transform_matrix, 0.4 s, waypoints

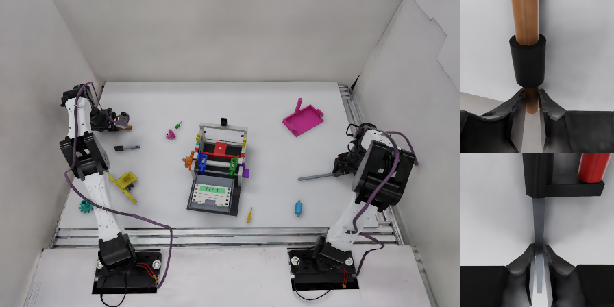R 313 -424 16, 5 -7 -100, -99 -13 -4, 9. L 537 508 21, 25 -10 -96, -97 -1 -25, 17. Camera -170 -14 946, 53 -1 -85, -1 -100 0
right matrix: 0.129 -0.990 0.049 0.313 -0.989 -0.132 -0.067 -0.424 0.072 -0.040 -0.997 0.016; gripper: 0.009
left matrix: -0.019 -0.967 0.253 0.537 -0.995 -0.008 -0.104 0.508 0.102 -0.253 -0.962 0.021; gripper: 0.017

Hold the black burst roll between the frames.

right matrix: 0.127 -0.991 0.043 0.317 -0.989 -0.129 -0.067 -0.410 0.072 -0.034 -0.997 0.041; gripper: 0.000
left matrix: -0.025 -0.966 0.256 0.524 -0.995 -0.001 -0.104 0.501 0.100 -0.258 -0.961 0.046; gripper: 0.000
